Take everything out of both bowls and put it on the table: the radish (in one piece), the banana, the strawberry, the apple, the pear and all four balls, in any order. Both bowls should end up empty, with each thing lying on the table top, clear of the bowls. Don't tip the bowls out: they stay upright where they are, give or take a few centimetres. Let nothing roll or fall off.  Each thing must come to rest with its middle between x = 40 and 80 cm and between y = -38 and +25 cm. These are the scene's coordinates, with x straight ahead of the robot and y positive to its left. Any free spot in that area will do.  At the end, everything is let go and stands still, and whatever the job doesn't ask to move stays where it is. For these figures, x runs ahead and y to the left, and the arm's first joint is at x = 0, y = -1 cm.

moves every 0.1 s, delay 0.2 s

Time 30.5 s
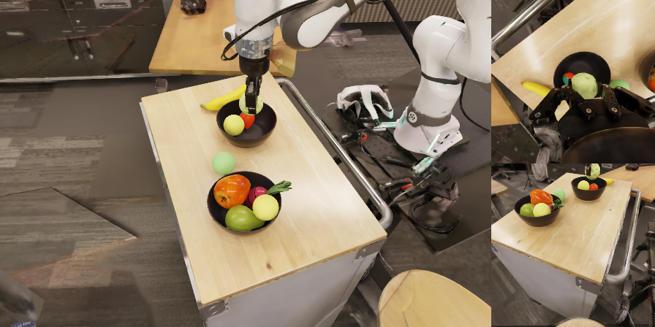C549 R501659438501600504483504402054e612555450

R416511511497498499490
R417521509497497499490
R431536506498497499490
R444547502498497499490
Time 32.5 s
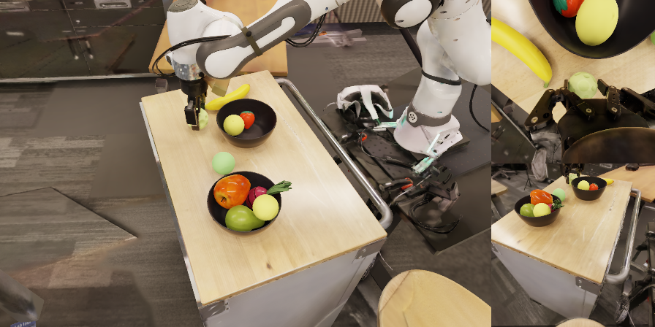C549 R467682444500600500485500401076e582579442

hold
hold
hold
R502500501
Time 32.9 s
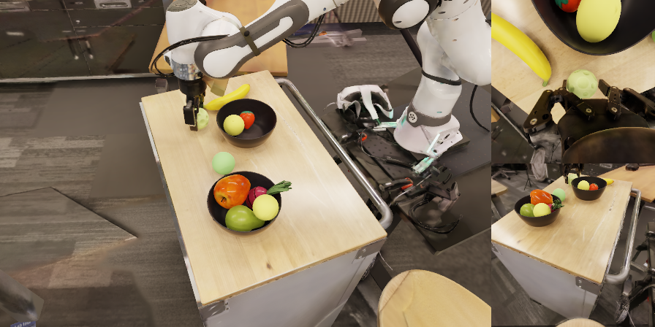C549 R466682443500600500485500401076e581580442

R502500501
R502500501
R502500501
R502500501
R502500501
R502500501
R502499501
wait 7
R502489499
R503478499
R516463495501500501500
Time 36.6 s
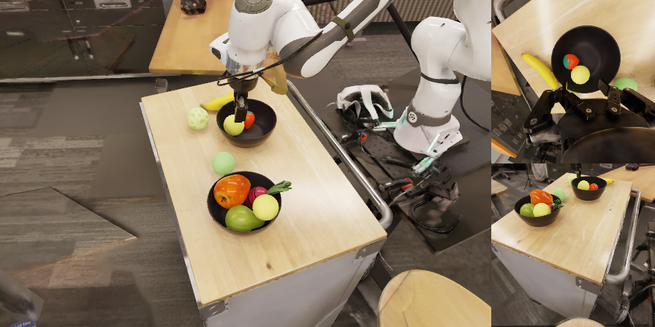C549 R496663434489596525502525403076e612556444

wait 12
R497513503495500500500
R495525505490500499500
R494538506489500499500
R495545507491499499500
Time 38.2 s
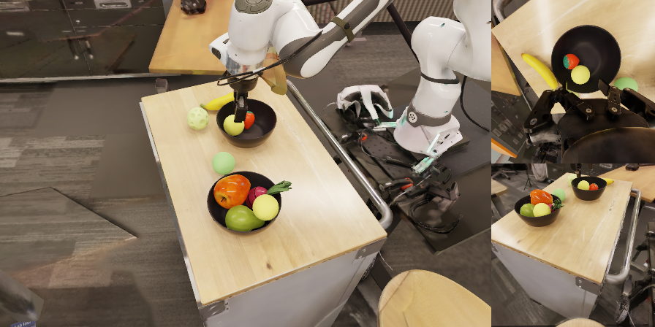C549 R496665435489597523501523403076e611556444

R496543505494498499500
R497538501496498499500
R497528498497498500500
R497520497497498500500
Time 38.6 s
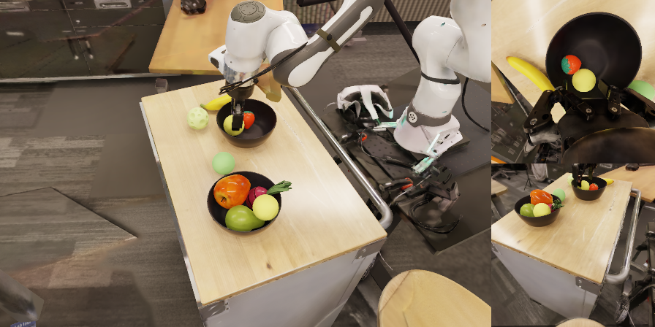C549 R494678438491598518500518402076e606559442

R498512497497498500500
R499506497497498500500
R499502498497497500460
R500500497497497500460
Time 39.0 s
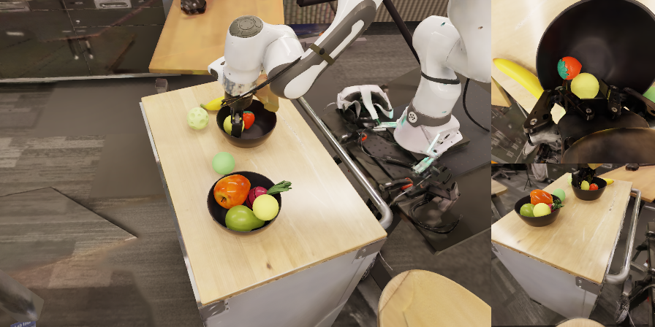C549 R494683438491598518500518402074e603561441

R500499497497498500460
R500499497497498500460
R500499497497498500460
R500498498497498500460
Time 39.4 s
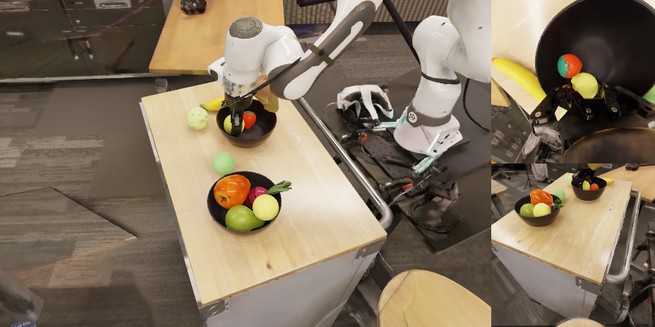C549 R494683438491598517500517402050e603561441

R501489498498499500460
R502481498499499500460
R503464497
R505450497
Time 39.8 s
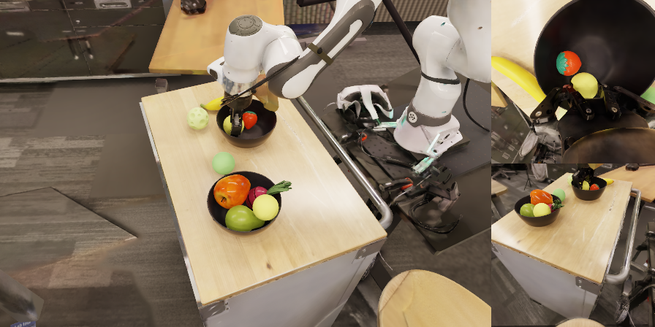C549 R493681437490598515502515401050e604560442

R507443498
R508441500
R508457503
R508475504503501499490
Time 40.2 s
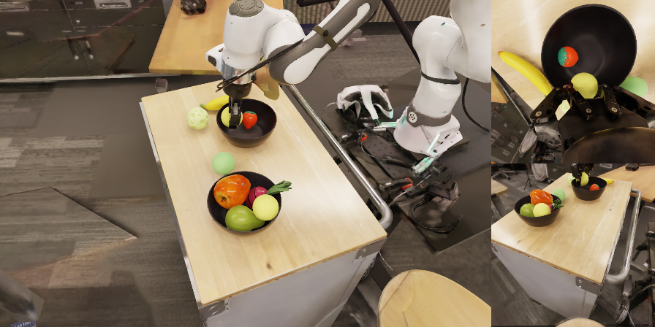C549 R493667435489599512502512401050e608557445

R507489505503501498490
R506497505504501498490
R506499505504501498490
R506498505504501498490
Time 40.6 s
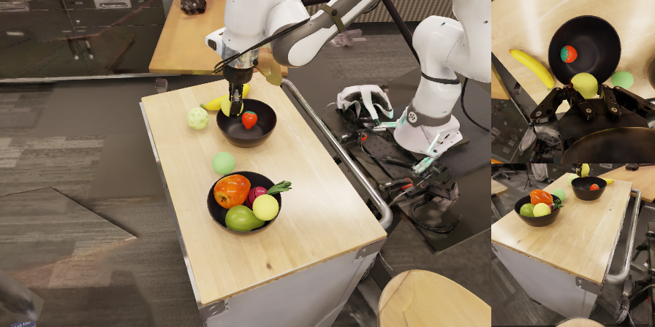C549 R493663435488599511503512401050e611556447

R504498504503502499490
R502498502502502499490
R501497501
R500497500
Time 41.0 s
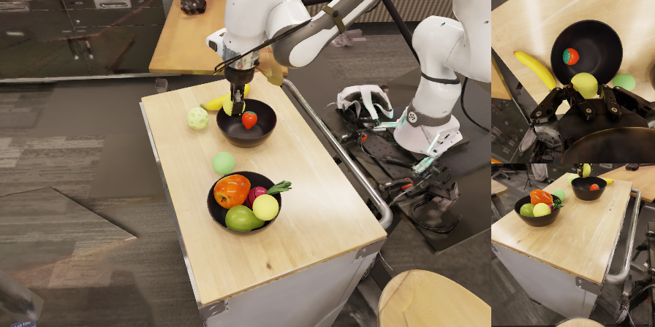C549 R495663436490598514503515401050e611556446

R499497500
hold
hold
hold
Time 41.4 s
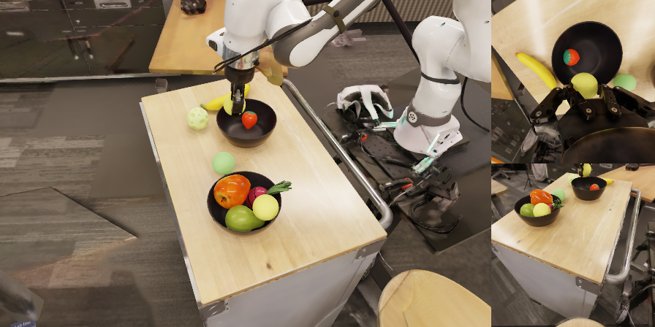C549 R495663436490598515502515401050e611556446

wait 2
R488501491498500499490
R477501481497500498490
R457503466494500496490
R441507453491500494490
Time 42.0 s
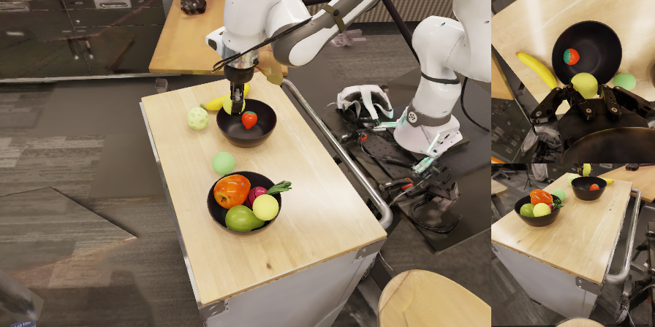C549 R493661436491599514501515401050e609557445

R434523452490499493490
R433539456490498492490
R446554469492497494490
R459562479494497495490
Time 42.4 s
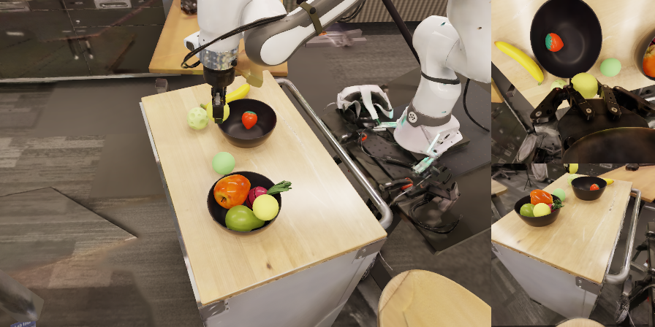C549 R479663421497600505499505400050e597567438

R473557488496497497490
R483547492496497498490
R487532494496497500490
R488522495495498501490
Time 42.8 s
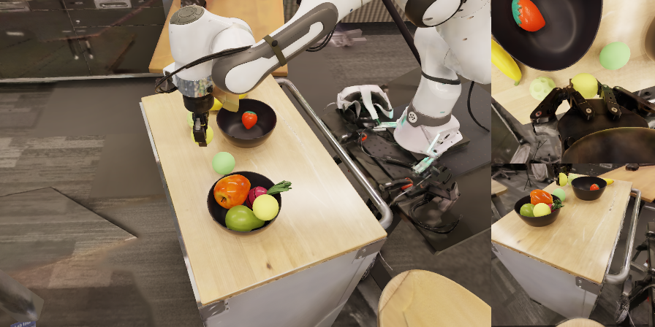C549 R473679418502600504500504400050e587577434

R489514496495498502490
R489510496495498502490
R490509496495498502490
R490508496496498502490
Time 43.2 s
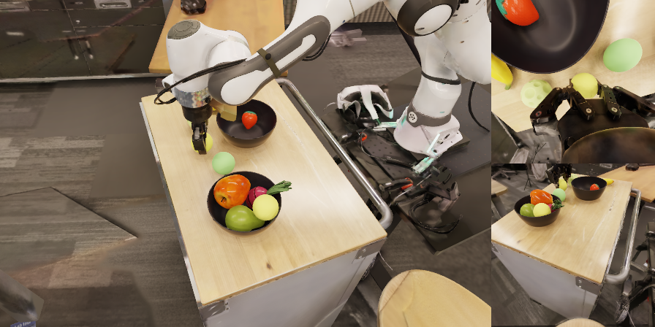C549 R473681418502600504500504400050e585579433

R491509496496498502521
R491509497496498502521
R492508498496498501521
R494506499498498501514
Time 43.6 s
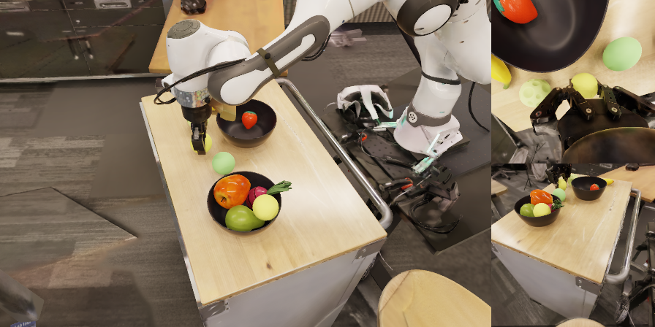C549 R472682417501600502501502400061e584580434

R496502499499499501505
R498500499
R500499498
R501498499
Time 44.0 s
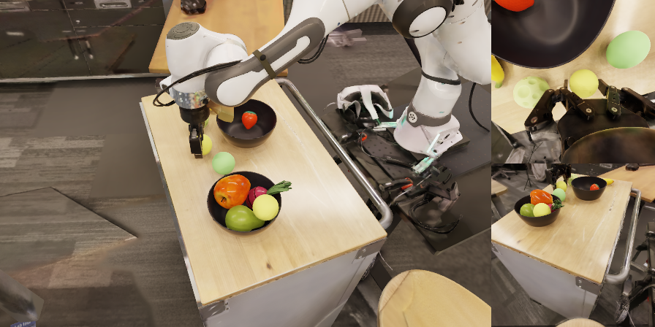C549 R470684418500600500502500400071e583581434

hold
R502499501
R502499501
R502499501
R502499501
R502499501
R502499501
R502499501
R502499501
R502499501
R502500501
R502499501
R502499501
R502500500
R502500500
R502499500
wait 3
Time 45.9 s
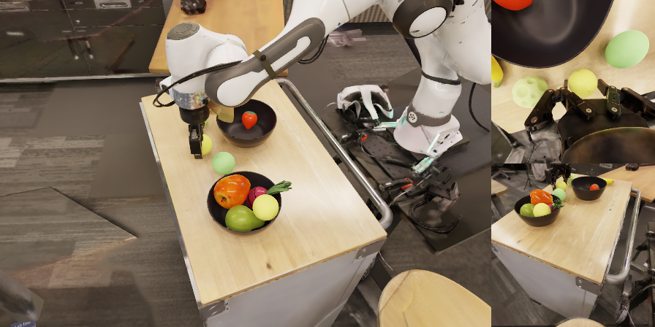C549 R470684417500600500502500400071e583580434

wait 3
R501489501
R502477501
R510461508500495499489
R520449515500489499489
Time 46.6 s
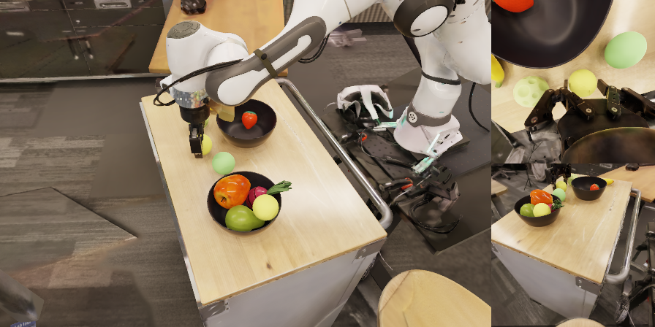C549 R470682417499600500502500400071e585579435

R531452523501477498491
R539460529501467498500
R543475530501460498500
R543486530501457498500
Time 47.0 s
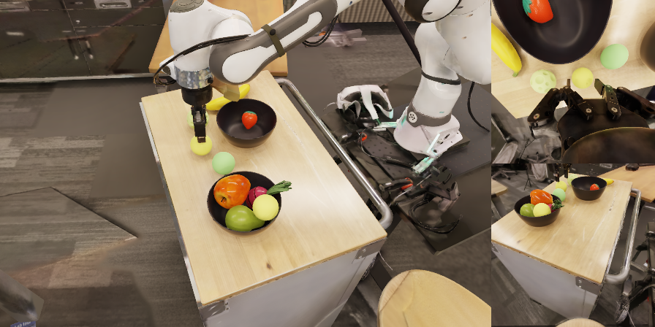C549 R475668422499600500519500402060e590572438

R541494529501456498500
R538497527501455499500
R535499526500455501500
R534499526500455501500
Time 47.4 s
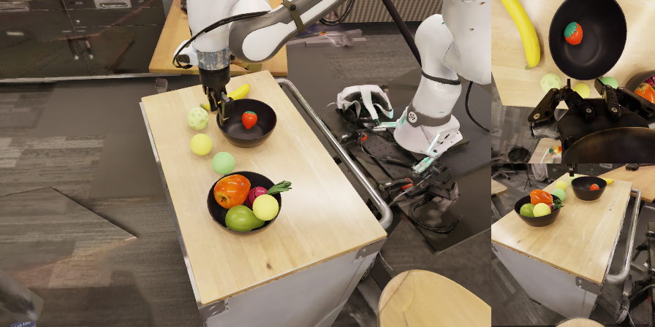C549 R487665431502600501558500418059e599563444

R535498528500455501500
R537496529500455502500
R534496527500461502500
R531495525500468502500
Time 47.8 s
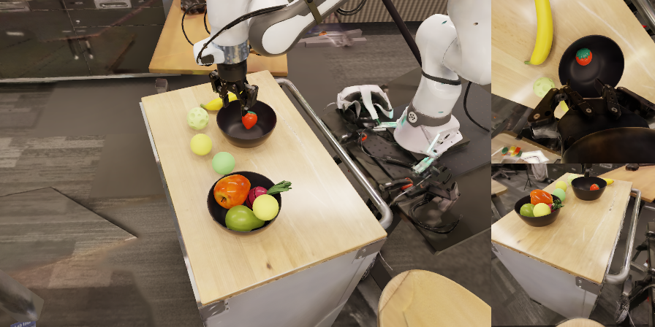C549 R499665440503600502590498456059e608557450

R519495516500479503500
R508495509500488503500
R500496504500493503500
R495496503501496502500
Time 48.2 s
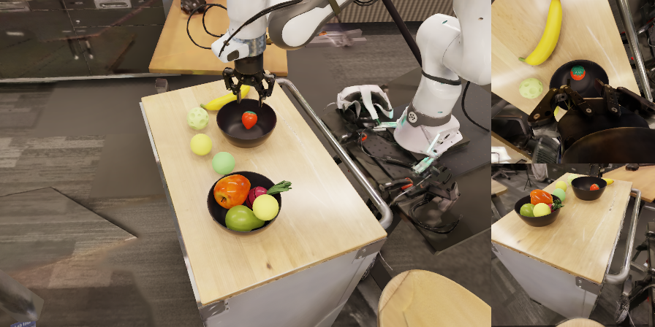C549 R506665444502600501597498474059e614554453

R493497503501497502500
R492497503501497502500
R493497503501498502500
R494497503
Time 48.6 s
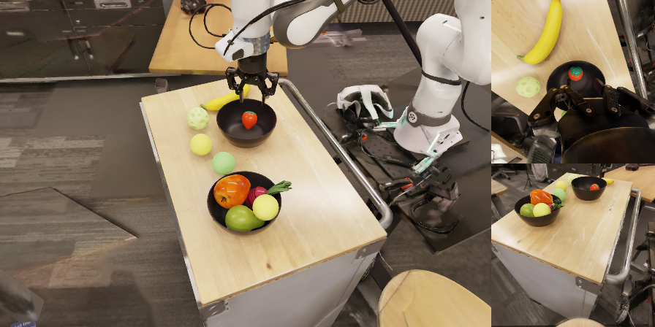C549 R507665444502600501597499477059e615553454

R496498501
R497498500
R498499500
hold
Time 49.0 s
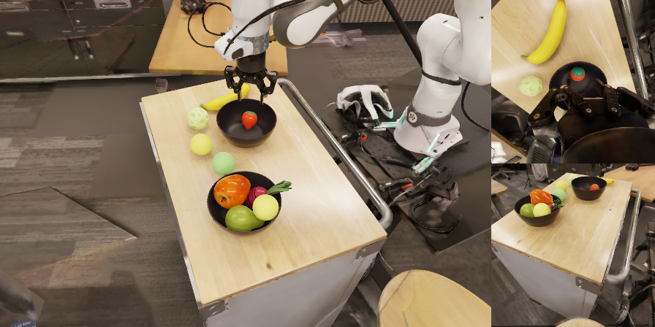C549 R506664445500600502598500478059e615553454

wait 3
R499518500
R498534501499501499500
R498548501
R499555500
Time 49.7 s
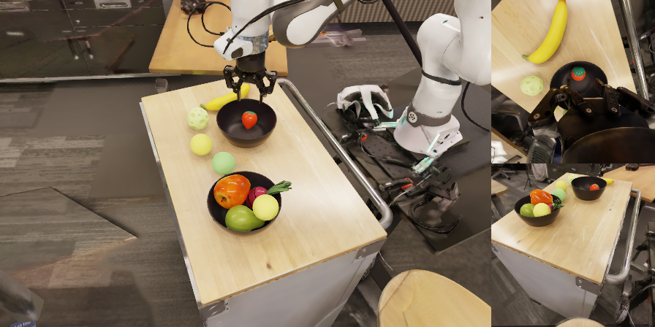C549 R505667445500600502598500478059e613554453

R499549498
R500538496
R499523496
R500512496497501500500
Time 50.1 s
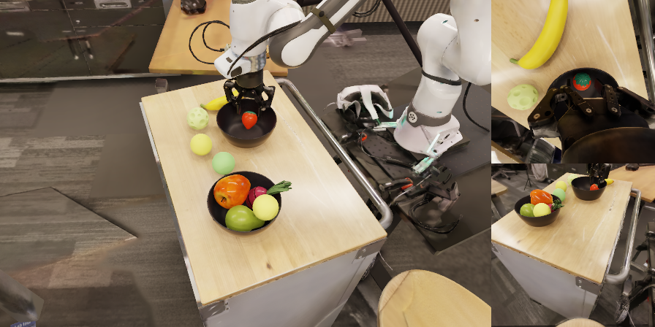C549 R505681446501600503598499478059e608556451

R500506496497501500460
R500504496497501500460
R500503496497501500460
R500503496497501500460
